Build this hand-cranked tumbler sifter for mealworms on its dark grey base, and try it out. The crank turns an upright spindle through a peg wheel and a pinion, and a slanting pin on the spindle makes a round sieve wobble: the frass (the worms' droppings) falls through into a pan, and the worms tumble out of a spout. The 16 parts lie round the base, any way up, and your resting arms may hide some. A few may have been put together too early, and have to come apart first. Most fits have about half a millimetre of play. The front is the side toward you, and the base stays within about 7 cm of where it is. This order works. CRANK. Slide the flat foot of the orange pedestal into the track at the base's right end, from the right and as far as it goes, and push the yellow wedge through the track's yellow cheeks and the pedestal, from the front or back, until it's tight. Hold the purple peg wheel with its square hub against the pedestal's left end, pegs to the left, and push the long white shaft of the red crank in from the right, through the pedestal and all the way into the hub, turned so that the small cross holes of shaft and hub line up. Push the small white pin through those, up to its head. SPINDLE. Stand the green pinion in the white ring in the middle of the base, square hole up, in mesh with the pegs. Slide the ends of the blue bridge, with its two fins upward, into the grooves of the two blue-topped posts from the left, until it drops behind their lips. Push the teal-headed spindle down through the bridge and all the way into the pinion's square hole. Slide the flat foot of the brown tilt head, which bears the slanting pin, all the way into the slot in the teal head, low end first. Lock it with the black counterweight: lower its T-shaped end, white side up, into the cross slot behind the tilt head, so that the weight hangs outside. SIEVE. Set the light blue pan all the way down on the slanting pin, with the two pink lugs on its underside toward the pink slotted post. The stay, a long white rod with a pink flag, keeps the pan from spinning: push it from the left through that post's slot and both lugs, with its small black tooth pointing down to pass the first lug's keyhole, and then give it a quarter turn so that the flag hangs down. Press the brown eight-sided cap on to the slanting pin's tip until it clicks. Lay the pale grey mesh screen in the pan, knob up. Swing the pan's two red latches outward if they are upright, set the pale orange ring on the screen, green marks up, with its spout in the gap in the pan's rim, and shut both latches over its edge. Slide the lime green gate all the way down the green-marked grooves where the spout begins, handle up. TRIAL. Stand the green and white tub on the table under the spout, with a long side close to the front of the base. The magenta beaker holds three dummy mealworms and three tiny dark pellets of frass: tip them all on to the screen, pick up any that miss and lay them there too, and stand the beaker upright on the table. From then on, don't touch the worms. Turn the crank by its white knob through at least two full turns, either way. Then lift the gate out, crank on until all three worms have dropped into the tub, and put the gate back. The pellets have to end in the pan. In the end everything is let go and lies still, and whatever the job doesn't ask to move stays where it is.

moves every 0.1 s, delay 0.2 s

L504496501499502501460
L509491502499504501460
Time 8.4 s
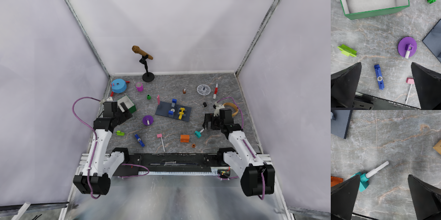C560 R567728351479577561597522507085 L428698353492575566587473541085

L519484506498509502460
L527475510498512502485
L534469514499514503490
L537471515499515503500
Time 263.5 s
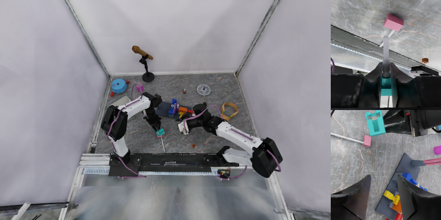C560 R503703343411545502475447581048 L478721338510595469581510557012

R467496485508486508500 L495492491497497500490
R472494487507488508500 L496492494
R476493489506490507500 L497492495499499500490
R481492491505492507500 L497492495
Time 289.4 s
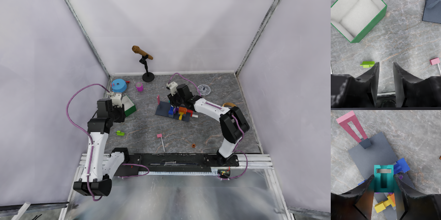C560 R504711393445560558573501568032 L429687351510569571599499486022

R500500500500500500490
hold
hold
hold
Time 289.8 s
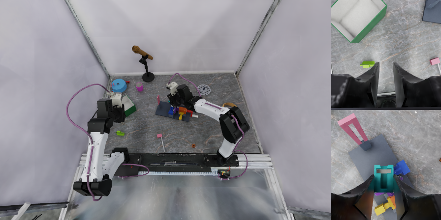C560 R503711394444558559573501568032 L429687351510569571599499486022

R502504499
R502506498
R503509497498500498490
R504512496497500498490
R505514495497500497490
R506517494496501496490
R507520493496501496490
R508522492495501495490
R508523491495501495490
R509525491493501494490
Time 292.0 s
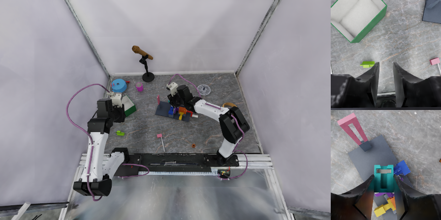C560 R503712394444557560573500568032 L429687351510569571599499486022

hold
R500502499
R501505499
R503508498498500499490
R504510497
R505513496497501498490
R505516495497501497490
R506518494496501497490
R508521493495501496490
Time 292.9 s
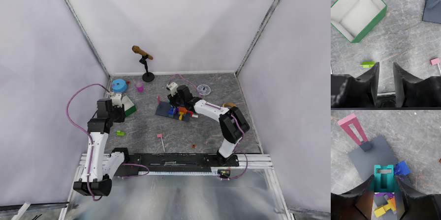C560 R503712394444557560573500568032 L429687351510569571599499486022

R509523493494501496490
R510526491494501495490
R511528490493501495490
R510529489492501494490
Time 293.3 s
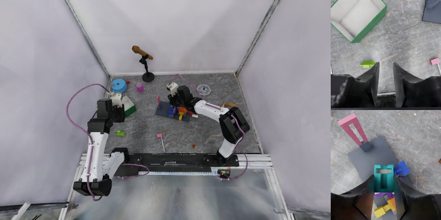C560 R503712394444556561573500568032 L429687351510569571599499486022

R512532489491501494490
R512535488490501493490
R513537487490501493490
R514540486489501493490
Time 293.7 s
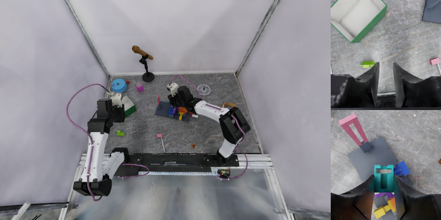C560 R503712393443555562573500568032 L429687351510569571599499486022

R515543485488501493490
R516545484487501492490
R517548484486502492490
R518550483485502491490
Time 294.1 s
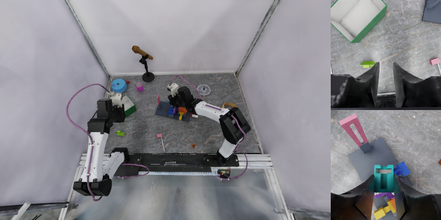C560 R503712394442553562573499568032 L429687351510569571599499486022

R519553482484502491490
R520556481483502490490
R521556481483502490490
R522558481482503491490
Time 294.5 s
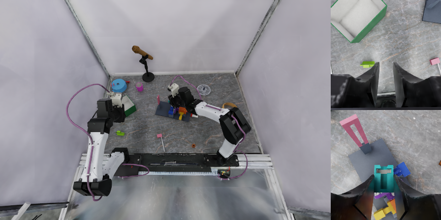C560 R503712394441551563573500568032 L429687351510569571599499486022

R523561481482503492490
R524563481481503492490
R525565481480504493490
R525565481479505491490
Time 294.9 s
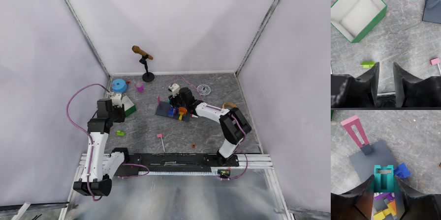C560 R503712394439549563572501569032 L429687351510569571599499486022

R525565480479505490490
R525565480478506489490
R525565480478506488490
R525565480478506488490
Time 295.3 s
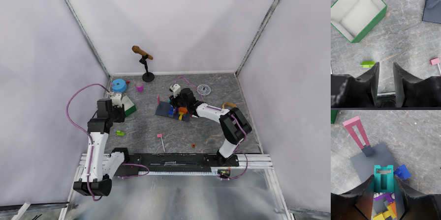C560 R503712394437546563571502570032 L429687351510569571599499486022

R525565480478506488490
R525565480478506487490
R525565480478506487490
R525565480478506487490
R525565480478506487490
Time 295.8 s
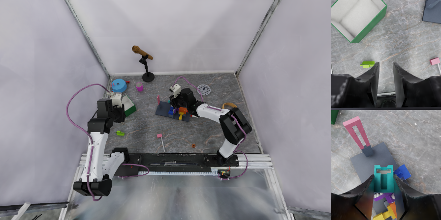C560 R503712394436545563571502570032 L429687351510569571599499486022

R525565480478506487490
R525565480478506487490
R525565480478506487490
R500500500500500500490
hold
R501502499
R502502499
R503502498
R503501497
R503501497
R504501497
R505503496499501500490
R505506495500501501490
R505508494501502502490
R505511493501502502490
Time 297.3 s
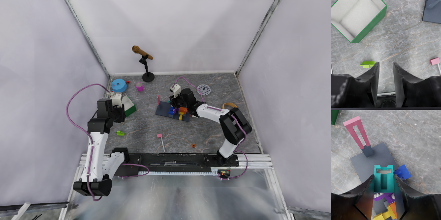C560 R503712394436544563571502571032 L429687351510569571599499486022

R506513493500502502490
R507514494500503502490
R507514494499503501490
R507515493499503501490
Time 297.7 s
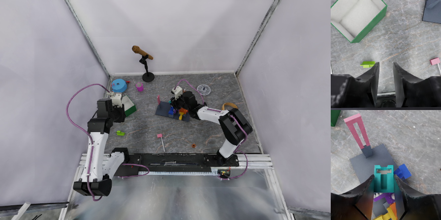C560 R504713393435539565571501570032 L429687351510569571599499486022

R507515494498503501490
R507517494498503501490
R507519493498503501490
R507521493497503501490
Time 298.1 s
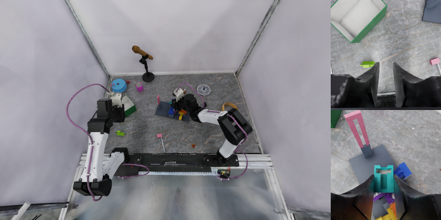C560 R504714392434533567572500570032 L429687351510569571599499486022

R507524492497503500490
R507525491495503499490
R508528491493503497490
R509530490491503496490
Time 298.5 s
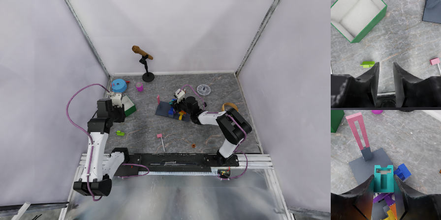C560 R505713392433526570572500569032 L429687351510569571599499486022

R510533489490503495490
R510536488489503494490
R511539487488503493490
R512542486487502493490
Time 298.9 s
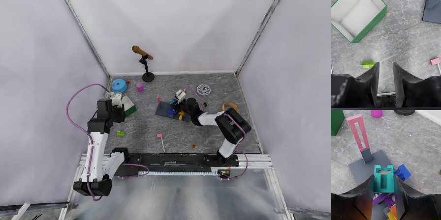C560 R505713392433522571573500569032 L429687351510569571599499486022

R512544485487502492490
R513547484486502491490
R514550483485502491490
R514552482484502490490
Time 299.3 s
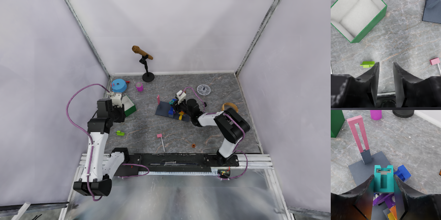C560 R505713392433520572573500568032 L429687351510569571599499486022

R515555482483502489490
R516558481482502488490
R516560480481502488490
R517563479482502489490
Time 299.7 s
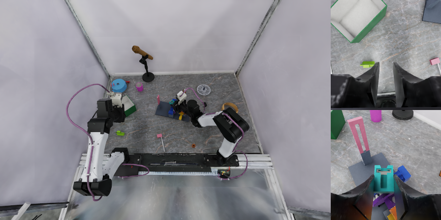C560 R505713392433517572573500568032 L429687351510569571599499486022

R518565478483503489490
R518566478483503489490
R500500500500500500490
R500500500500500500490
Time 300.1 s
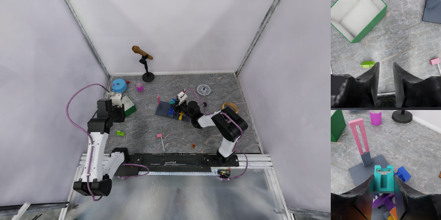C560 R505713392433512573573500568032 L429687351510569571599499486022

R500504499
R501505499
R501508499497500498490
R502511498496500497490
R502514498495500496490
R502517498494500496490
R503520498493500495490
R503523497492500494490
R504525497491500494490
R504528496490500493490
R504531496489500492490
R504534495488500492490
R505537495487500491490
R505540495486500490490
R505543494485500490490
R505544494484500489490
R506547493484500489490
R506550492483500488490
R507552491482500488490
R500500500500500500490
R500500500
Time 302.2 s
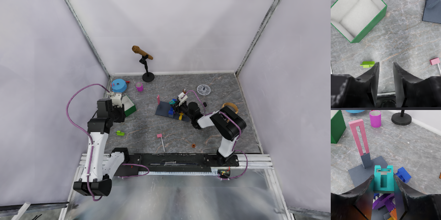C560 R505713392433510573574500568032 L429687351510569571599499487022

hold
R501502500
R501505500498500499490
R501508499497500498490
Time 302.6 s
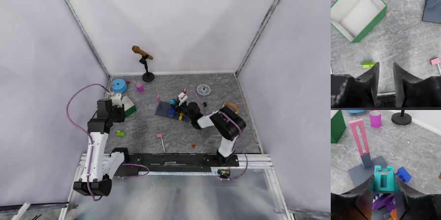C560 R505713392433510573574500568032 L429687351510569571599499487022

R501511499496500498490
R501514498495500497490
R502517498494500496490
R502520497494500496490
R502523497493500495490
R502526496492500495490
R503528496491500494490
R504531496490500493490
R505534495488500493490
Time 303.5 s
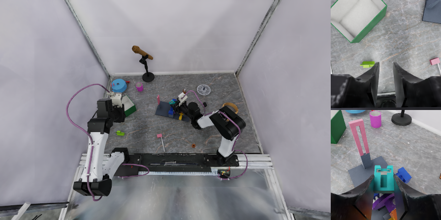C560 R505713392433510573574500568032 L429687351510569571599499487022

R505537494488500492490
R504540494487500491490
R505540494486500491490
R505543493485500491490
R506543492485500491490
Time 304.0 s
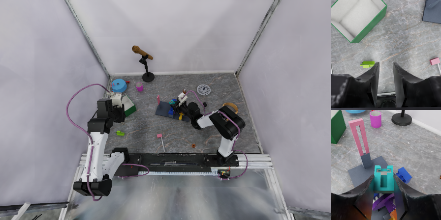C560 R505714392433510573574500568032 L429687351510569571599499487022

R507544492485501490490
R508546491484501490490
R508548490483501489490
R509550489482501489490
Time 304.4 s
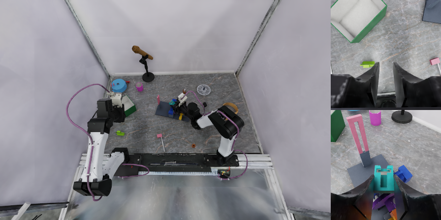C560 R505715392433511573574500568032 L429687351510569571599499487022

R509552489481501488490
R510554488480501488490
R511556487480501487490
R512558487479501487490
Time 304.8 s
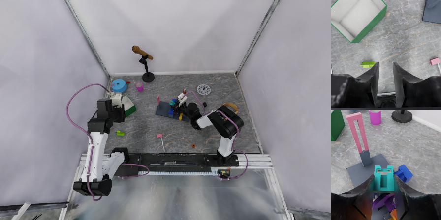C560 R504716392433511573574500568032 L429687351510569571599499487022

R512560486478501486490
R513563485477501486490
R513565485477501485490
R513565485477501485490
R513565486475501485490
R513565488473502484490
R513565489472502484490
R513565490470502484490
R500500500500500500490
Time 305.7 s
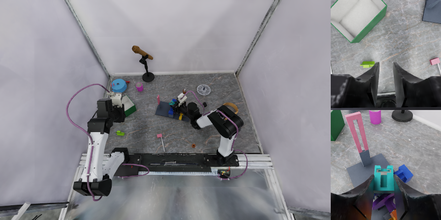C560 R504716392433512573574500568032 L429687351510569571599499487022

hold
R501504500
R502504501
R502504501
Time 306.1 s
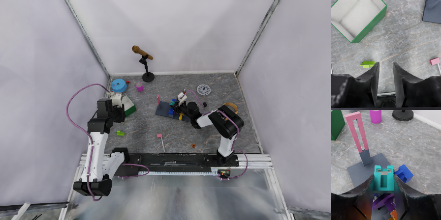C560 R504716393432513573573501568032 L429687351510569571599499487022

R502504501
R502503501
R502503501
R502503501
R501504501
R501504500
R500504500498500499521
R501504501498501499521
R501504501498501499521
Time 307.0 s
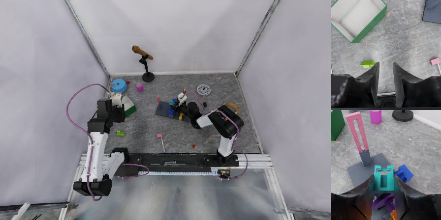C560 R504716392432512573573501568032 L429687351510569571599499487022

hold
R498499500
R498498500
R498498500
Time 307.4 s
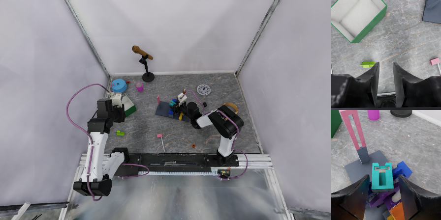C560 R505718393434515574575501567052 L429687351510569571599499487022

R498498500
R497497500
R498498500
R498498500
R499498501
R499498501
R499498501
R499498501
R499498500
R499498501
R499498500
R499498500
R499498500
R499498500
R500498500
hold
hold
R499498500
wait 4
R504497497
R509496493
R513496488
R517496482500499499500
R522497480498500499500
R525498481496501498500
R524493494495504498500
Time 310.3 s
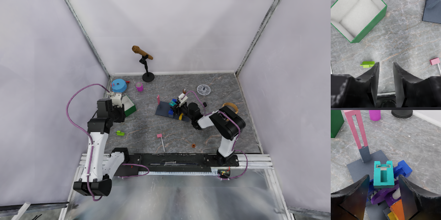C560 R507717391433514573574501567052 L429687351510569571599499487022

R523491506493507497500
R522493517490509495490
R520493525487510494490
R520492528484511493492
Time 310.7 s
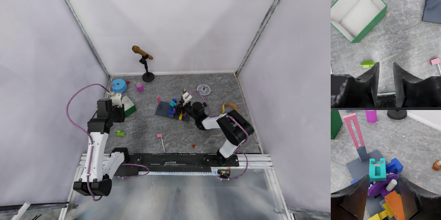C560 R512712390436515575576502565051 L429687351510569571599499487022

R523494527482512492500
R525502523479513490500
R526508520476513489500
R527512517474513488500
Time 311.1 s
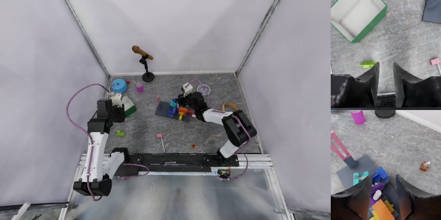C560 R516706400443525578581505558043 L429687351510569571599499487022

R527516515473514488500
R528525514471514487500
R527531512470514486500
R526535513470514485500
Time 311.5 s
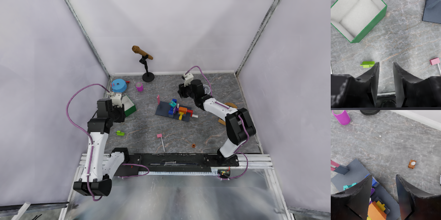C560 R521700409453540579588508548043 L429687351510569571599499487022

R526536515470514485500
R525542516471513485500
R525546516472513486500
R524552514474512486500
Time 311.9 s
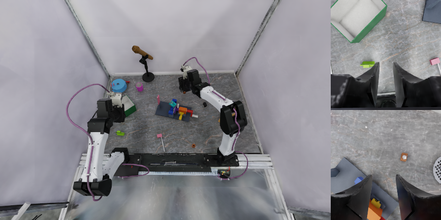C560 R525704418466561572593508536043 L429687351510569571599499487022

R523552510476511487500
R520543503481509489500
R519537499484507491500
R518529498487506493500
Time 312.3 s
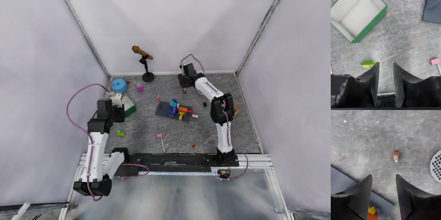C560 R528715427479576561596506526043 L429687351510569571599499487022

R516523501490506494500
R515522501491505494500
R514520497492504494500
R512519495493504495500
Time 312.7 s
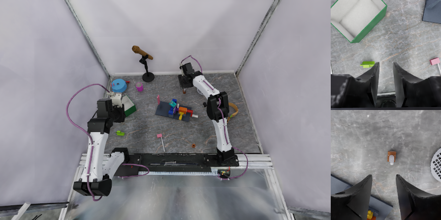C560 R530722429484582555598504522043 L429687351510569571599499487022

R512517495494504495500
R512516498494504495500
R511516499495503495500
R510516497495503496500
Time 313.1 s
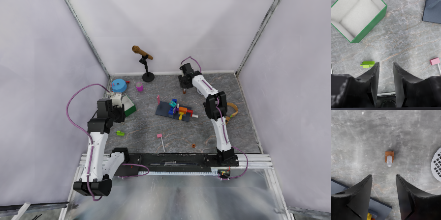C560 R531725429487584553598503520043 L429687351510569571599499487022

R509516492494502496500
R509513492495502496500
R509513492495502496500
R509512493495502496500
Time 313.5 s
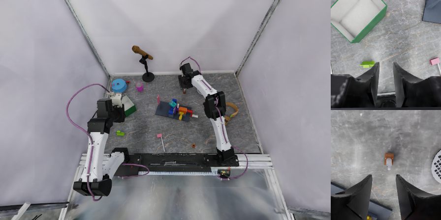C560 R531727430487584552598503519043 L429687351510569571599499487022

R509512493495502496500
R509512493495502496500
R508511494496502497500
R506506496498501498500
R504502498
R503501499
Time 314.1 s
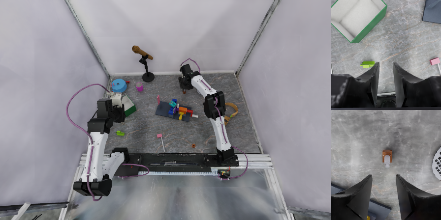C560 R532729429490587549598501518043 L429687351510569571599499487022

R502501498
R501501498
R500501498
hold
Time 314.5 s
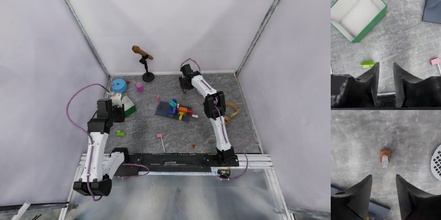C560 R533730429491587549598500518043 L429687351510569571599499487022

R499497500
R499496501
R499496501
R498494502
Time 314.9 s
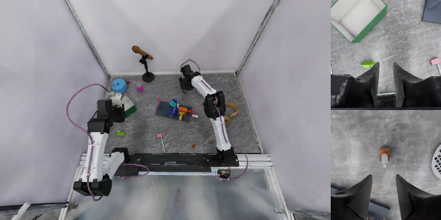C560 R534731428491588547598500518043 L429687351510569571599499487022

R498494502
R498494502
R499494502
R499495501
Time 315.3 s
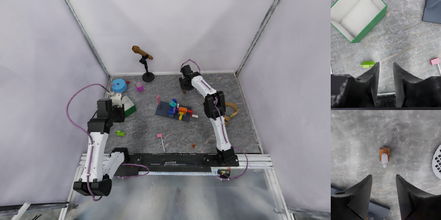C560 R534731428491588548598500518043 L429687351510569571599499487022

R499495501
R499495501
R499495501
R499495500
R498498505
R498500510503500501500
R497507515503500500500
R497514518503500500500
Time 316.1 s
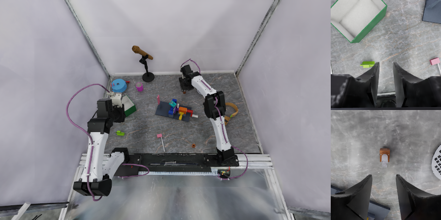C560 R533731428491587548598500518043 L429687351510569571599499487022

R497515516
R498525515
R500534512498499498500
R501537512497499498500
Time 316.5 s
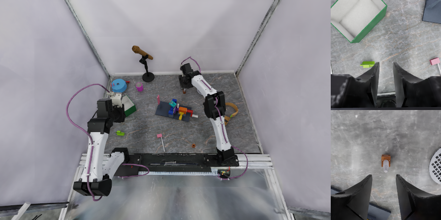C560 R532728432489584553598501518043 L429687351510569571599499487022

R501534511497499498500
R501529510498499498500
R500527509
R500525508
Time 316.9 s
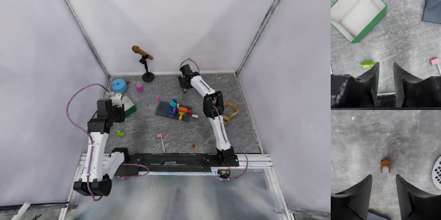C560 R532733434490585552598501518043 L429687351510569571599499487022

R501525506497500498500
R502525502496501498500
R503525500496501498500
R504525498495501498500
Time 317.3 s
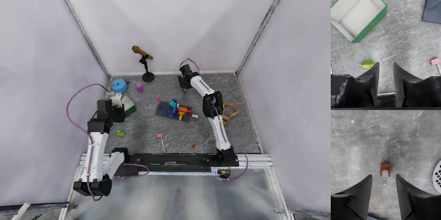C560 R532733435490584553598501518043 L429687351510569571599499487022

R504525499495501498500
R504525498495501498500
R504525498496501498500
R503525498496501498500
R503523499496501498500
R503520499496501498500
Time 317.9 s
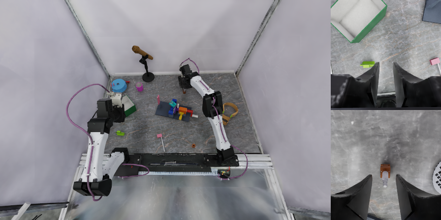C560 R532734435490584553598501518043 L429687351510569571599499487022

R502510500
R501498501
R500489502
R499488502
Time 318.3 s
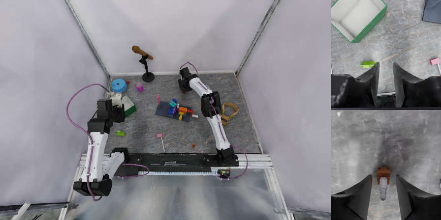C560 R533743434492587548598499517043 L429687351510569571599499487022

R499490501
R499491500
R499492500
R499492501
